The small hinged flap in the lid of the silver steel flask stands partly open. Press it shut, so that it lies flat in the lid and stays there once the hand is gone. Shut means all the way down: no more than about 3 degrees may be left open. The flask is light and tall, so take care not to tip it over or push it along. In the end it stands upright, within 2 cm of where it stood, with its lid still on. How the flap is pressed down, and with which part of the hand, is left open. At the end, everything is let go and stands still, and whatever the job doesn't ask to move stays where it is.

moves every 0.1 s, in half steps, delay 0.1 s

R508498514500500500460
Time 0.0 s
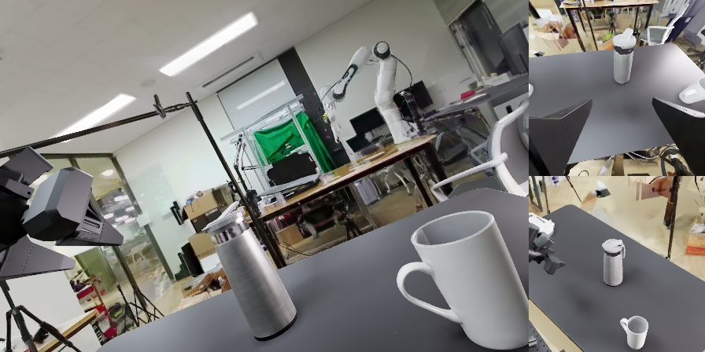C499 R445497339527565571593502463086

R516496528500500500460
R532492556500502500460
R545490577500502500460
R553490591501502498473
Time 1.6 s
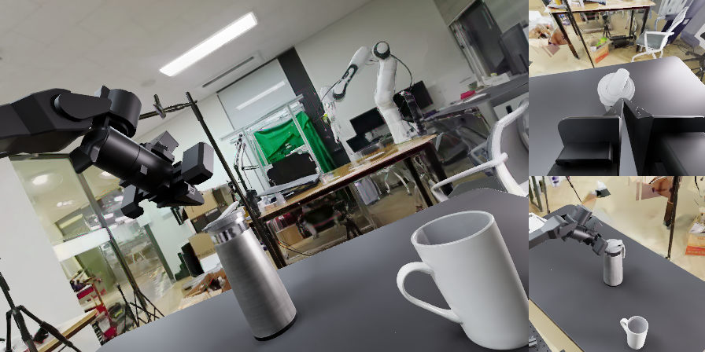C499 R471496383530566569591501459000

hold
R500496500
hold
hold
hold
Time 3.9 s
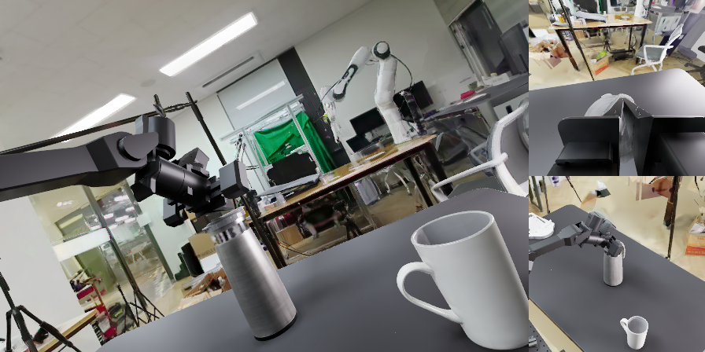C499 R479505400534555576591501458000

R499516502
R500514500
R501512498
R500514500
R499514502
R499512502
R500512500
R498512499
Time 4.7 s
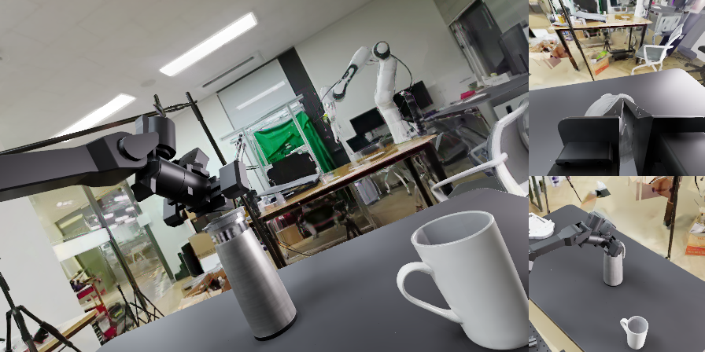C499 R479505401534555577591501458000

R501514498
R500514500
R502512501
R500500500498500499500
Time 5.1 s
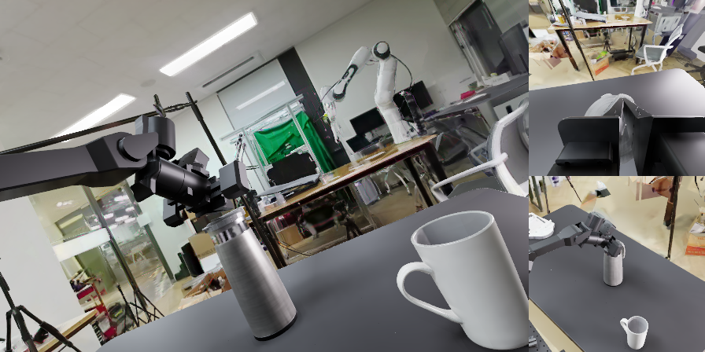C499 R479505400534555577591501458000

R500486500
R497466494503500499500
R495448485508500498500
R479446457506500497540
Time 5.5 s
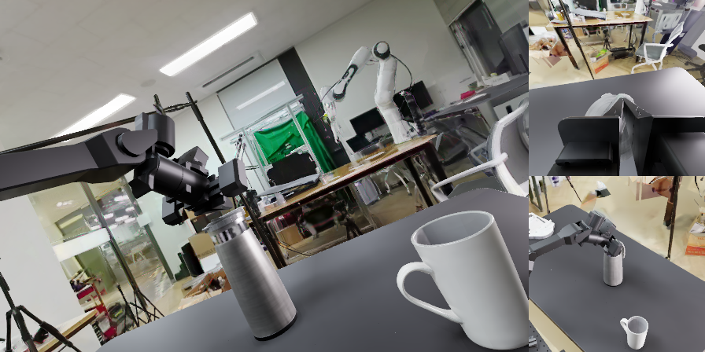C499 R479503400534556576591501458000

R464448430504500498540
R461466417500500500540
R461474417502500501540
R469484435501500498538
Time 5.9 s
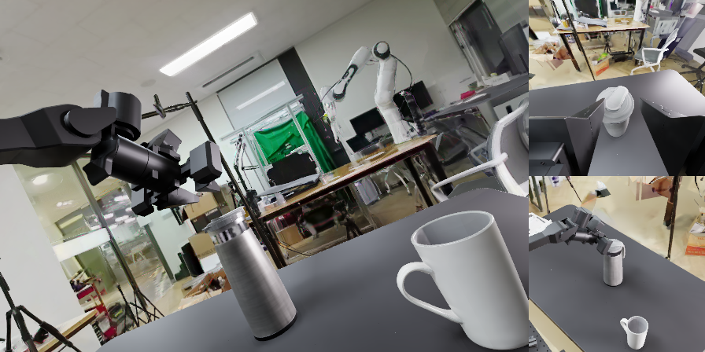C499 R473494386534554577591501458054

R478488455501500498526
R492494479
R497496494
hold
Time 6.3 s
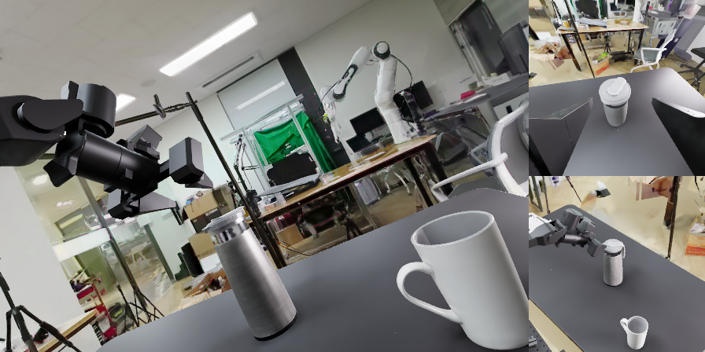C499 R469492379535553577591501458086

R501496498
R501494498
R500494500
R497496501
hold
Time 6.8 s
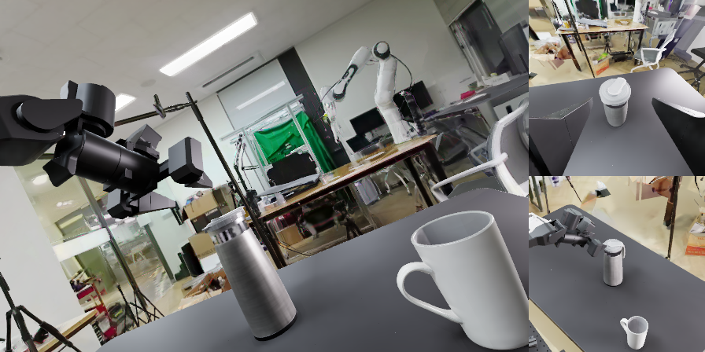C499 R469492379535553577591501458086

hold
hold
hold
hold
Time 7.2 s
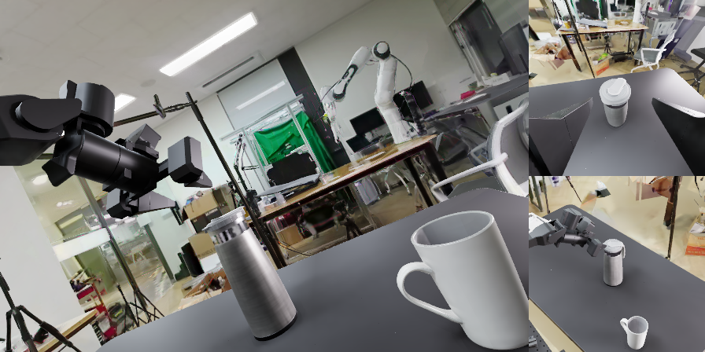C499 R469492379535553577591501458086

hold
hold
hold
hold
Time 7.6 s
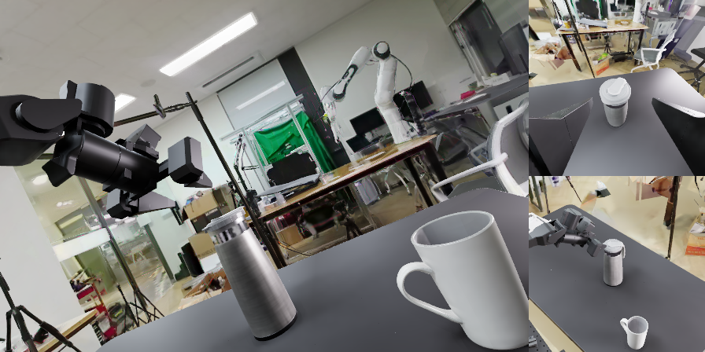C499 R469492379535553577591501458086

hold
hold
hold
hold
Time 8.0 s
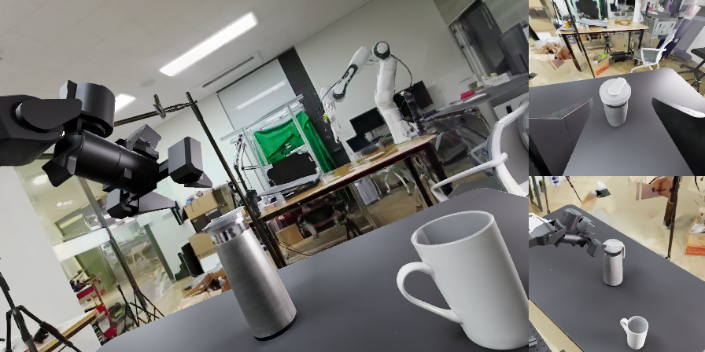C499 R469492379535553577591501458086

done
